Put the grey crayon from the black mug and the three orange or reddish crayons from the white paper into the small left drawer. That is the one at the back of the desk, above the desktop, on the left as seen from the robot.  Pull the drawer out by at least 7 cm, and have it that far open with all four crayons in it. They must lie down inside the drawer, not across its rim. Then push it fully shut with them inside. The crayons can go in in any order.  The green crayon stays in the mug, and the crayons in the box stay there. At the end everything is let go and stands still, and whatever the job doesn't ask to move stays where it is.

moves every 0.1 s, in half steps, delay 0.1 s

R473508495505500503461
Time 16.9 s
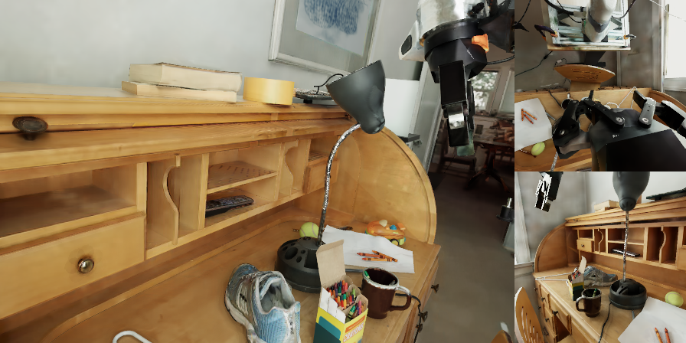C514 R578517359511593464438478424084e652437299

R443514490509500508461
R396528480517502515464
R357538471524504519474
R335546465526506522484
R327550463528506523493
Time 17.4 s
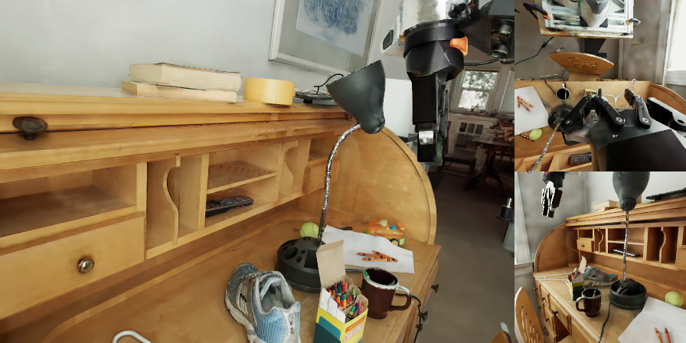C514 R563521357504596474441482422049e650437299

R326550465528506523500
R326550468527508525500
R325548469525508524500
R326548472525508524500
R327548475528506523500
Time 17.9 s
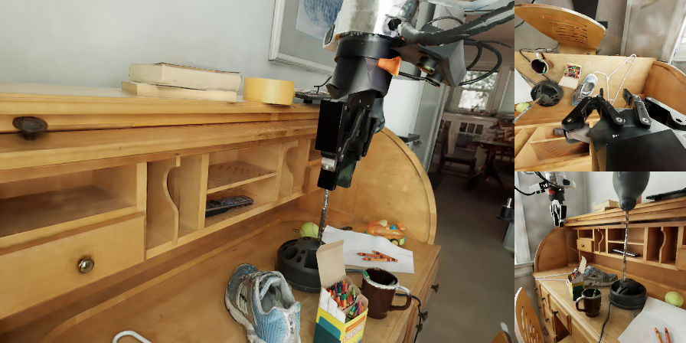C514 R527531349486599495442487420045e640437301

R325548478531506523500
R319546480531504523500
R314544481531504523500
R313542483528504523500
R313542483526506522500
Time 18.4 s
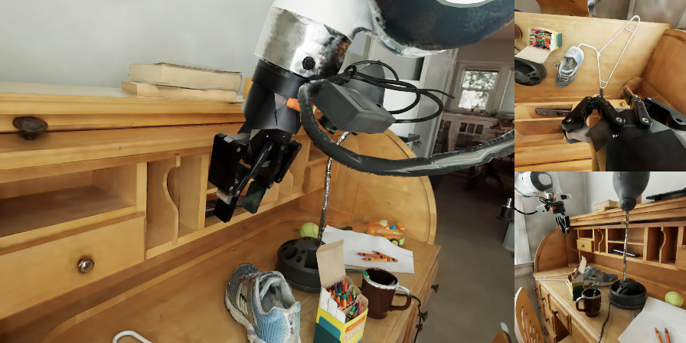C514 R497540343472595515442495419045e624440305

R330538486523506520500
R347534489521504519500
R374524498518504517500
R397516502515504514500
R428504509510504511500
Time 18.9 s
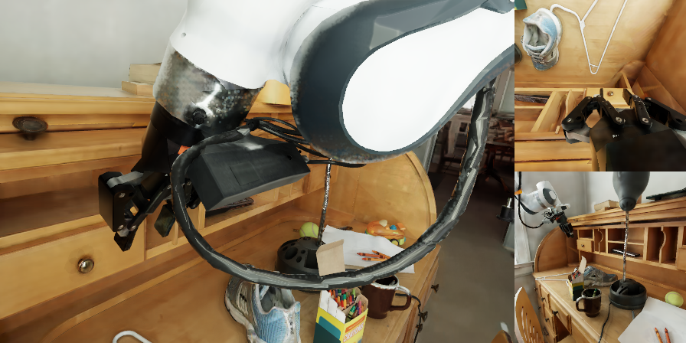C514 R473547338462589527441500419045e607447309

R453496509506502506500
R468492511504502505500
R477490512
R482492510
R483494509
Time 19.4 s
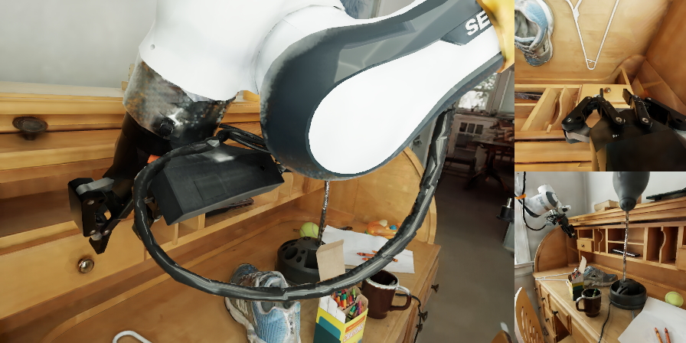C514 R469547339461587529441500420045e602450310

R485496505
R489498503
R495500501
hold
hold
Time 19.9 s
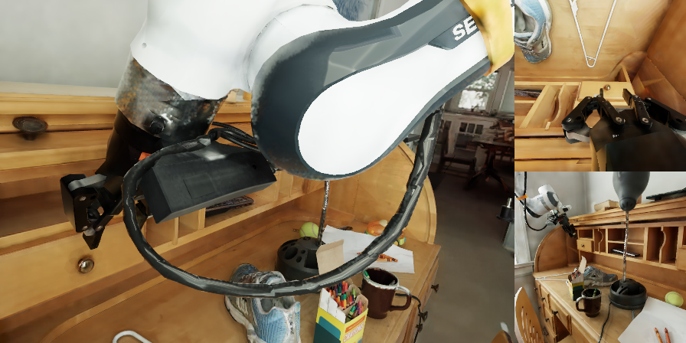C514 R467547339460587530440500420045e601451310

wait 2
R487522511
R471544522
R469544521
R458556524
R453558525
R457544521
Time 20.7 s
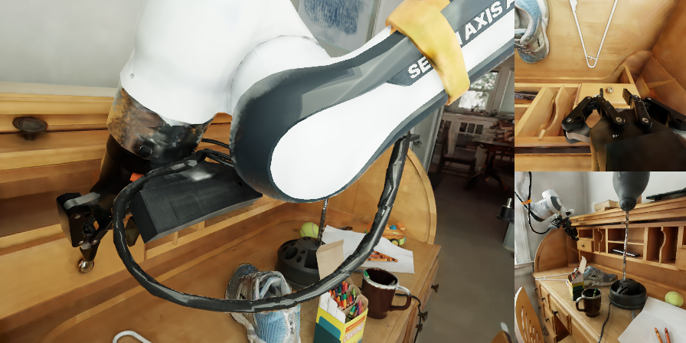C514 R463555343461587530440501420045e596455312

R460542521
R464536518
R467530517
R470524515
R474520513
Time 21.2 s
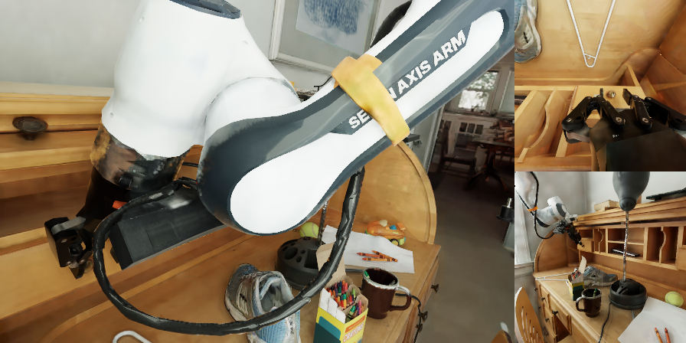C514 R458562346461587530439501420045e589461314

R478516510
R480514511
R482514510
R484514511
R484514511
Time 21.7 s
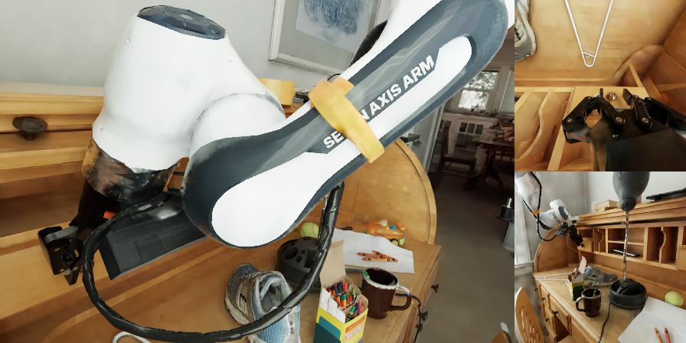C514 R455566348461587530439501421045e586464314

R485510510
R489506507
R491502504
R494500503
R494498503
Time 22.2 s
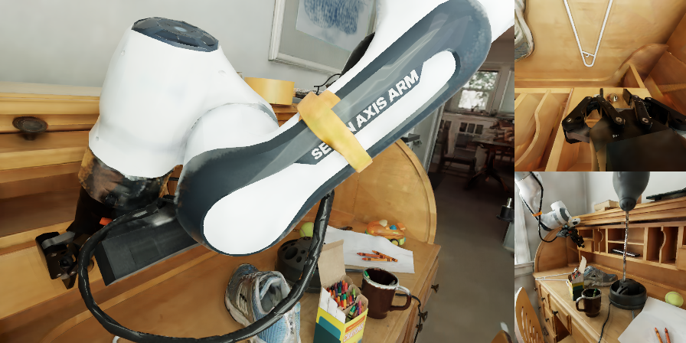C514 R454567349461587530439501421045e585466315

R495498504
R496498502
hold
hold
hold
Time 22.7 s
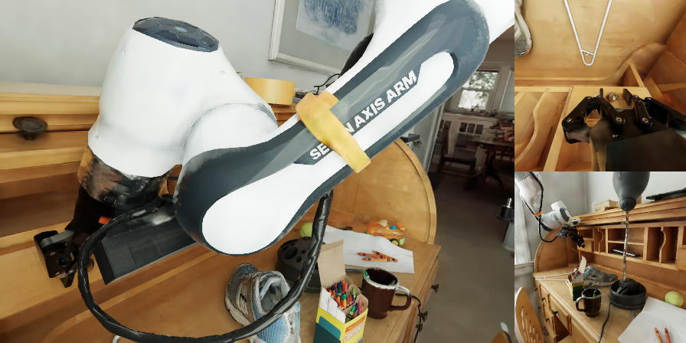C514 R454567349460587530440501420045e585466315

hold
hold
hold
hold
hold
R501500498498500499460
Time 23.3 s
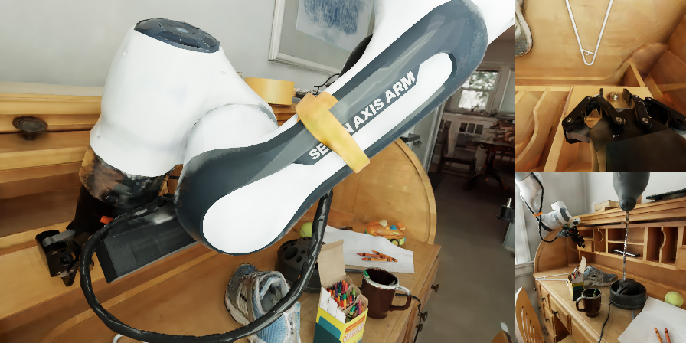C514 R454567349460587530440501420045e585466315

R501500498500500500460
R501500498500500500460
R501502498500500500467
R501502498500500500477
R500502500500500500478
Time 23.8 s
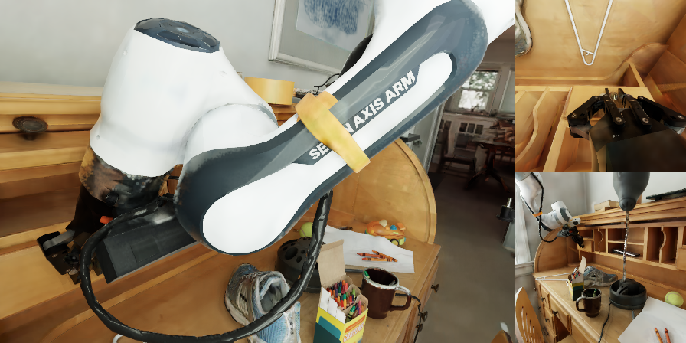C514 R454567349460587530440500420022e585466315

R500502500500500500478
R500502500
R500502500
hold
R500502500
R525500482
R549500464
R550502462
R573502448
R588500433
R598500428
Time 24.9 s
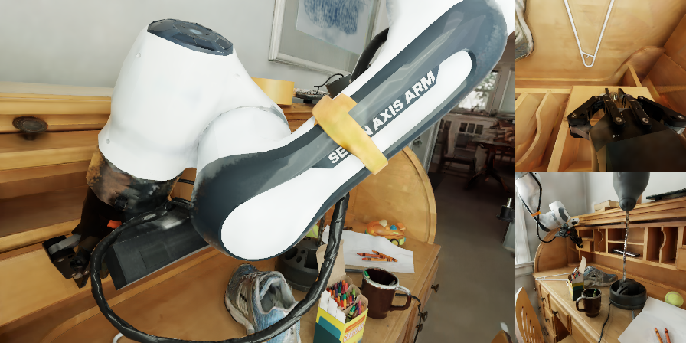C514 R458567346459586530441500419022e588463313

R599500426
R586500437
R577500443
R569500450
R562500453
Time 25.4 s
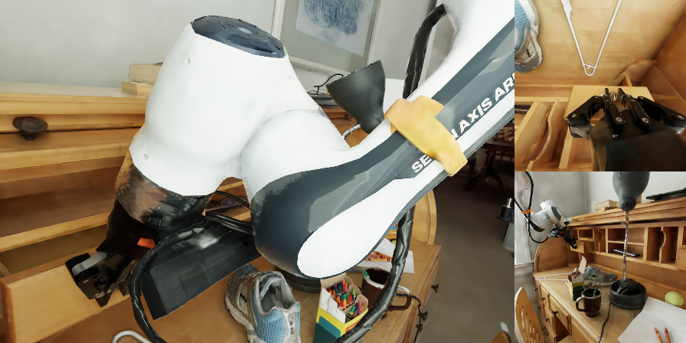C514 R467567339460586530441500419022e593457310

R554500460
R550500462
R546500465
R545500466
R544500468
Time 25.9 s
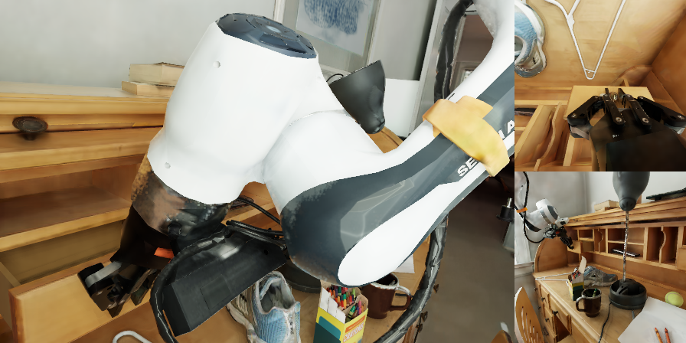C514 R472567335460586530441500419022e596454308

R544500468
R541500470
R537500473
R532500477
R528500480
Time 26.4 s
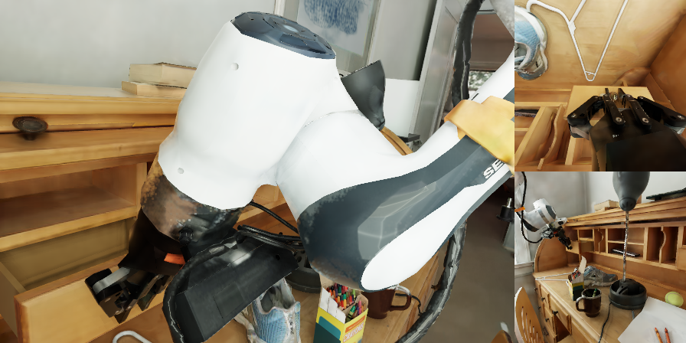C514 R475567333460587530441500419022e598452307

R526500480
R526500480
R525500482
R525500482
R525500482
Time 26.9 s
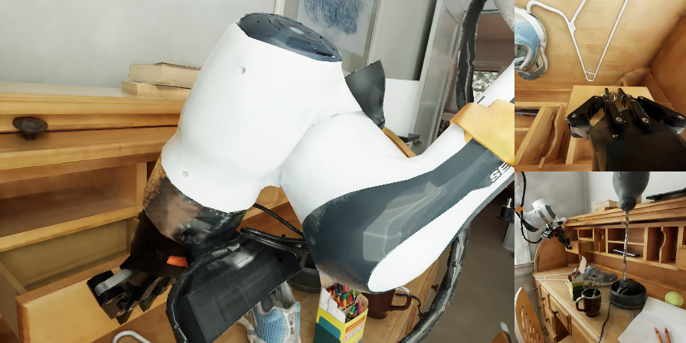C514 R475567333459586531441501419022e598452307

R525500482
R525500482497502498518
R525500482497502498518
R525500482497502498518
R518494490498502499510
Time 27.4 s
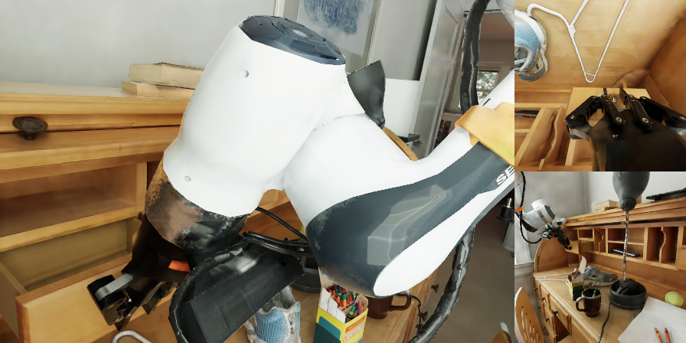C514 R477568330460587530441500419039e599452306

R508488502
R502488513
R499492513
R497498512
R498502511
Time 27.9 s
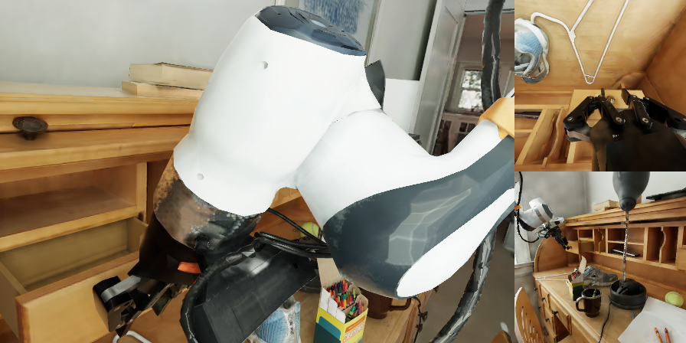C514 R478566330460587530440500420040e600450306

R498504508
R498504503
R497504501
R503492495
R509480489
R529460482
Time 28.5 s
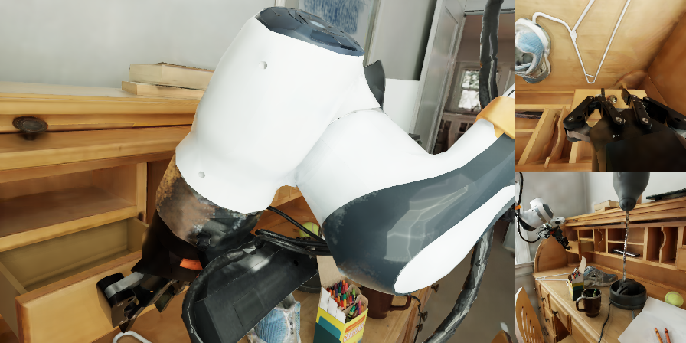C514 R478566331460587530440500420040e601450306

R548442477
R590442497497502498476
R626448518493502496476
R649464550487506495479
R658476574481508493489
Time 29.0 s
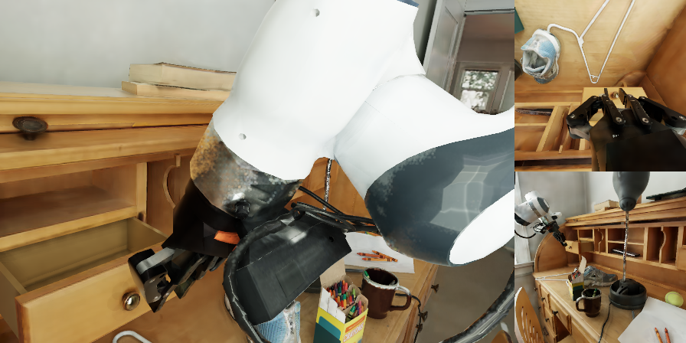C514 R491558333462588529438499422017e613444305

R654484586478508494500
R645486585477508496500
R639488587478508498500
R636488585478508498500
R637488587478508498500
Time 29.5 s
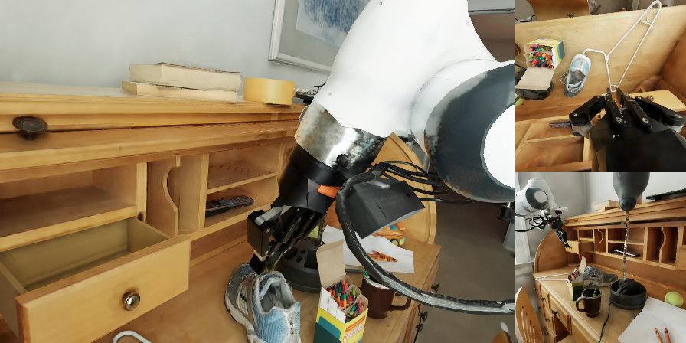C514 R518557352469593518431491429015e630438306

R638486588477508496500
R638486588475510495500
R637486590475510495500
R630494590474510496500
R625502592476510497500
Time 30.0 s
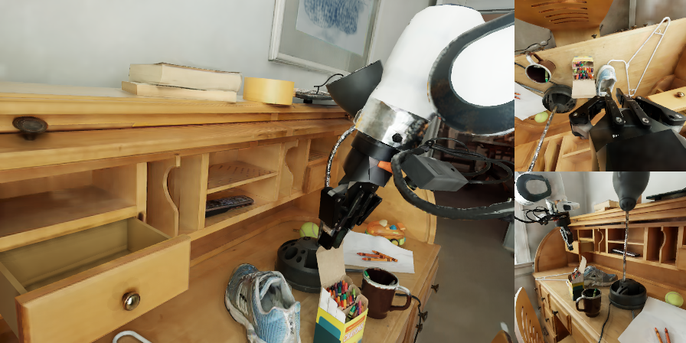C514 R544557371475597505424484437015e642437308

R614518595476510497500
R604532599475510495500
R585548604476510493500
R571566612479510492500
R554574609482510492500
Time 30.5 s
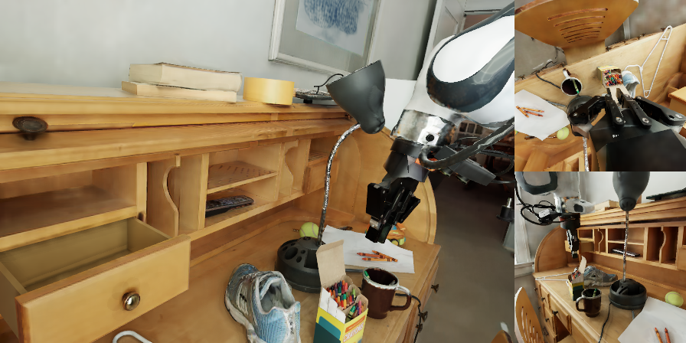C514 R567562386476597490419474447015e642438312

R543580604485508489500
R529568589488504488500
R520556577492502490500
R509536556495500492500
R501520542
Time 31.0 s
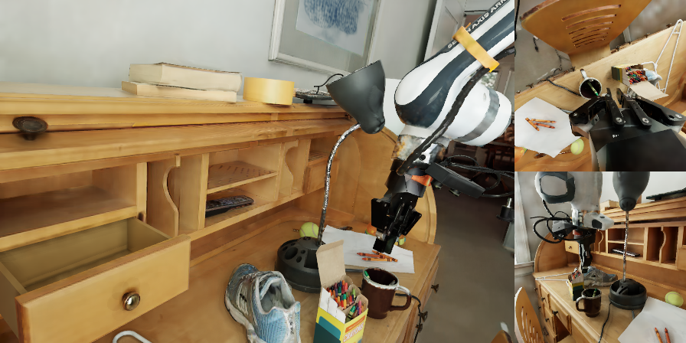C514 R574573397479596483416474453015e629441320

R496508530
R495502525
R496500523
R497500521
R499502518
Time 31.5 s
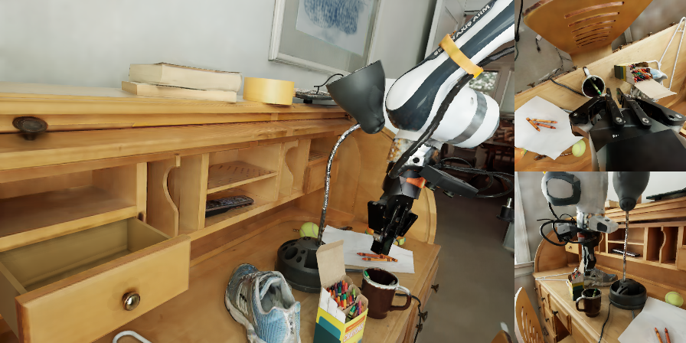C514 R574574400480596482415474453015e625442322

R499504513
R500504507
hold
hold
hold
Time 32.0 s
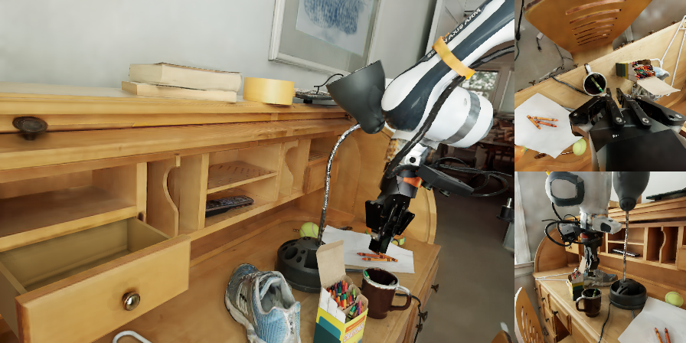C514 R574575402481597482415475453015e623443323

R499496497
R499496497
R499496497
R499496497
R499496497
R499496497
R499496497
R499496497
R499496497
R499496497
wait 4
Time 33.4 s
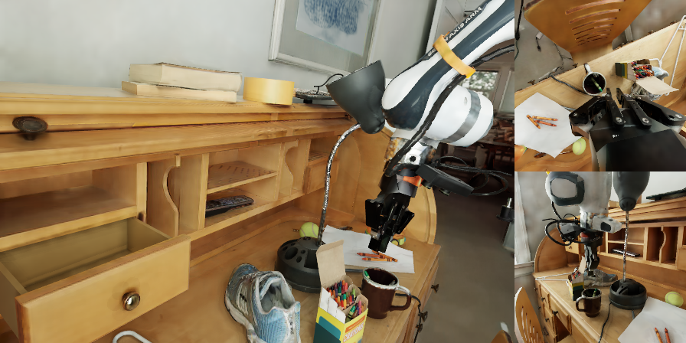C514 R574574402481597482416474453015e623443323

R502502497
R502502497
R513520498492504498500
R523536500484508495500
R534552506478510494500
R538564515477512491500
R535568523477510491500
R530572524477508491500
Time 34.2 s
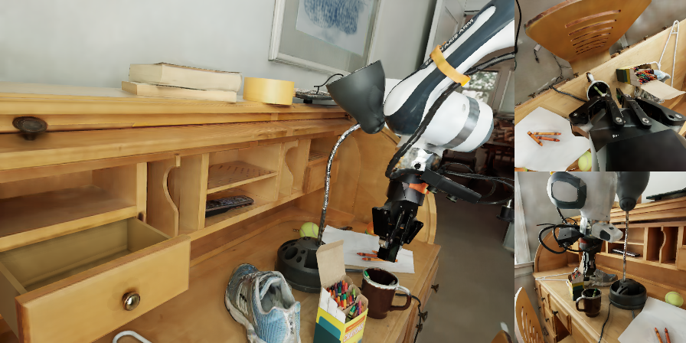C514 R580580399481594472412471462015e620446327

R517572522482504492500
R508568518488502493500
R498554515493500496500
R491546511
R490540508
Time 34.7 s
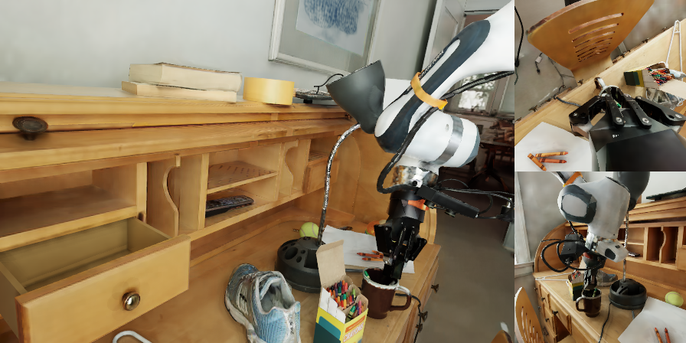C514 R583589400483592464410471467015e614451333

R492536509
R493532512
R497536510
R498540508
R498544508
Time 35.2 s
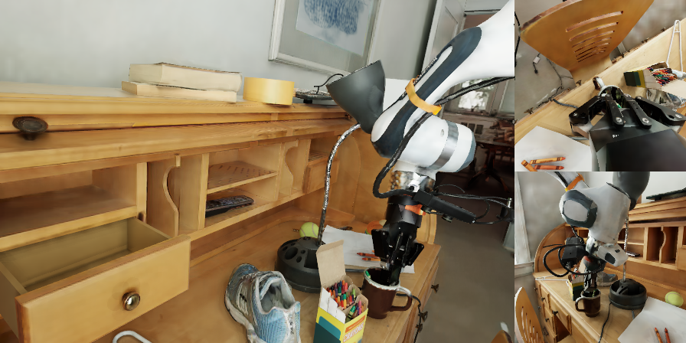C514 R582591399482591463410470468015e612453334

R499542509
R499536513
R499530513
R498526515
R498524515
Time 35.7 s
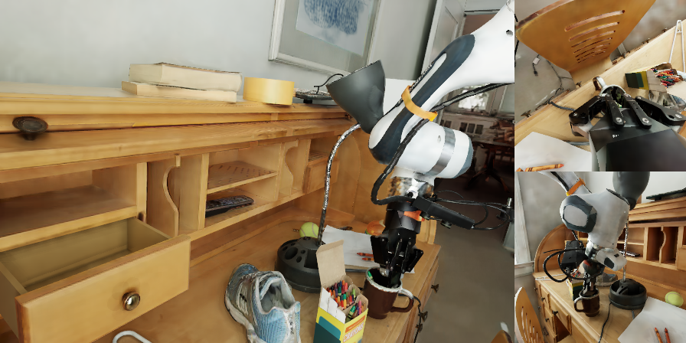C514 R582593398483591463410470468015e611454335

R498522515
R498522515
R499520513
R501516510
R500510507
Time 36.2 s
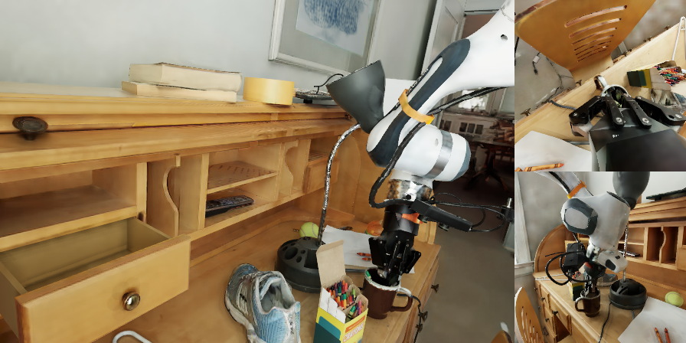C514 R582596400483592464410470467015e610455336

R501502503
hold
R500496500
R500494500
R500494500
R500494500
R501496498
R501496498
R501496498
R501496498
R501496498
R499496497
R499496497
R499496497
R502498497
R502498497
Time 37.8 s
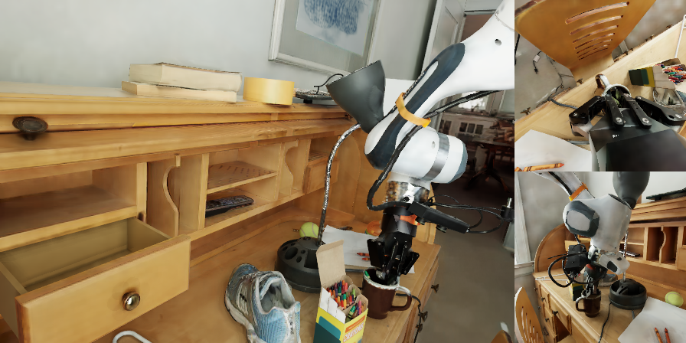C514 R582596401483592464410470467015e609456337

R502498497
R500500496
R501500491
R500500488
R500500488
R501500491
R500502493
R500502493
R500502493
R499502495
R499502495
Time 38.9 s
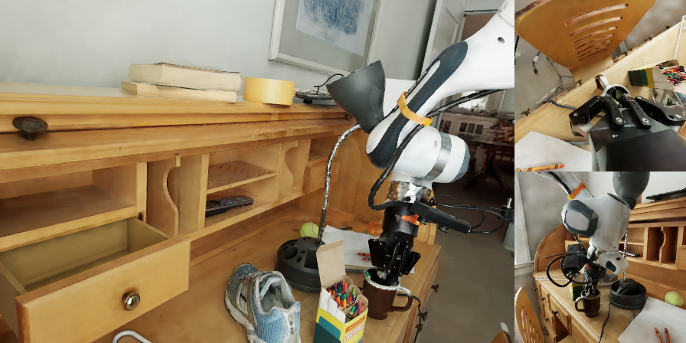C514 R582596400483592464410470467015e609455336

hold
hold
hold
hold
hold
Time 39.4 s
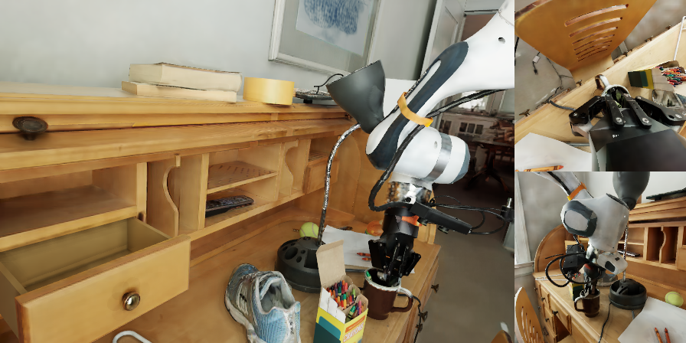C514 R582596399483592464410470467015e609455336

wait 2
R501500503500500500484
R501500503500500500484
R501500503500500500487
R502500501500500500494
R502500501500500500494
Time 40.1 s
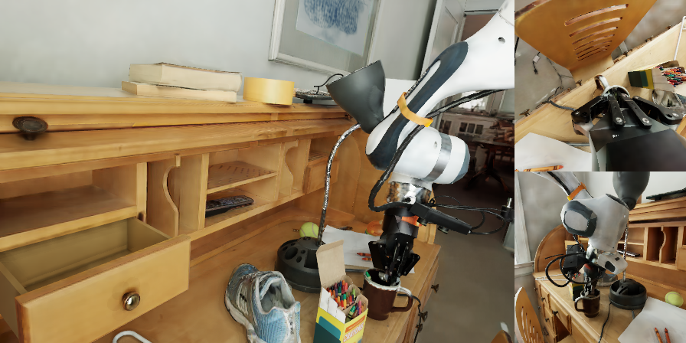C514 R582596399483592464410470467006e610455336

R501500503500500500494
R501500503
R499500502
R499500502
R499500502
R502486501
R502474501
R503442499
R506412497
R508382491
R509362484
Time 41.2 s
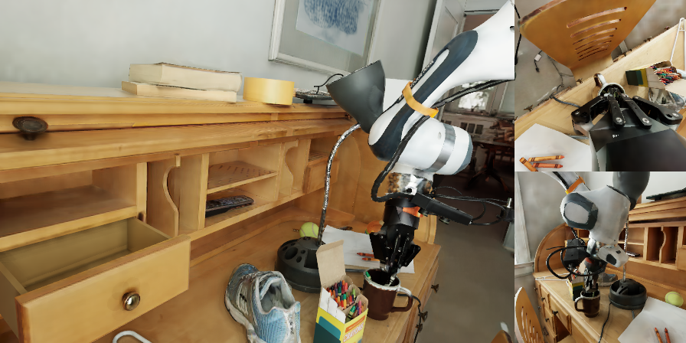C514 R582588401483592465411471466006e615451332

R503354472502500501494
R496356460505498503494
R472364433519492507494
R451372409531486511494
R427388392538482515494
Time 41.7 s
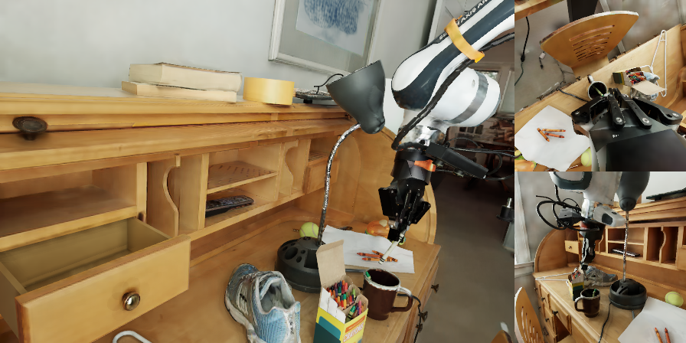C514 R579562397484595473413473459006e632441320

R409400382543480518494
R395422383541482517494
R388440387539484516494
R379458394538484515494
R374468403534486513494
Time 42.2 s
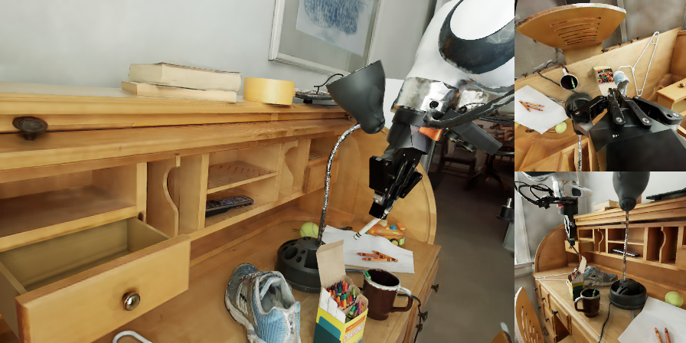C514 R556546376475597496423477441006e652437305

R371476412533486510494
R366480421532488509494
R360484430530488508494
R353490439526490506494
R342496449525490505494
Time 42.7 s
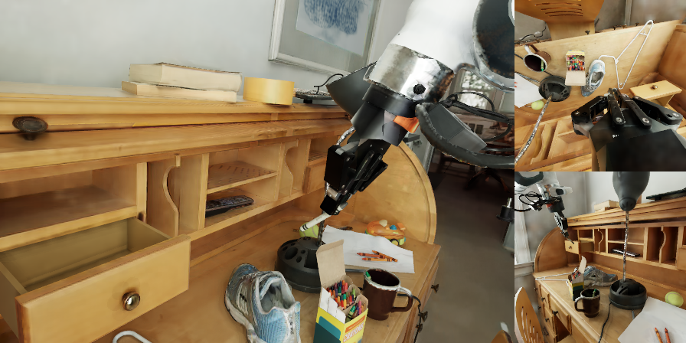C514 R531540357466593513431485429006e649437301

R329500460523492504494
R319504465521494503494
R311508470520494502494
R307508473517494503494
R305508473517494503494
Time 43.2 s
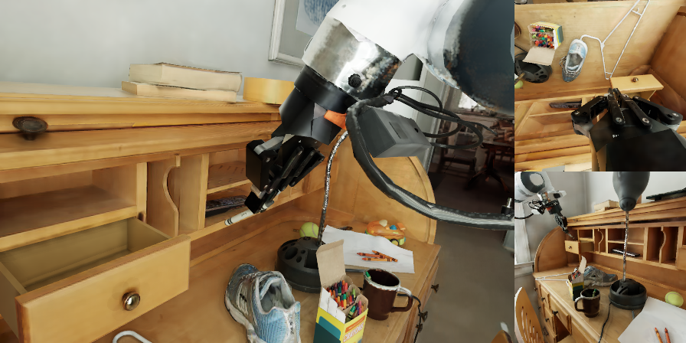C514 R502536346461589524437493423006e633438303

R306512474517494503494
R308516475517496503494
R326526481513498501494
R342534488510500499494
R368540499506502497494
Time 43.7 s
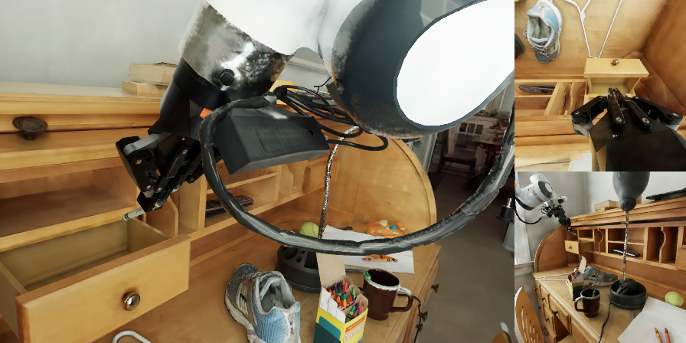C514 R475536339456585529441497419006e614443307

R389542507505504496494
R414538512505504496494
R432532513505504496494
R452524514505504496494
R467518513502506497494
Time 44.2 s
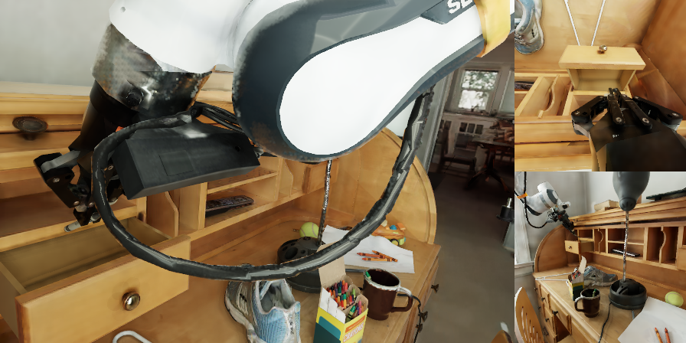C514 R460541337455584530442498419006e600451308

R479514513502506497494
R483514513502504497494
R487514511503504495494
R488516512503504495494
R488514509
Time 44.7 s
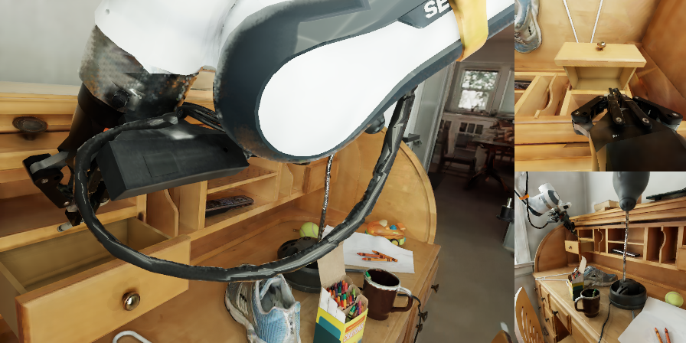C514 R458541338456584531441499419006e598453309

R489510507
R494506506
hold
hold
R503496499
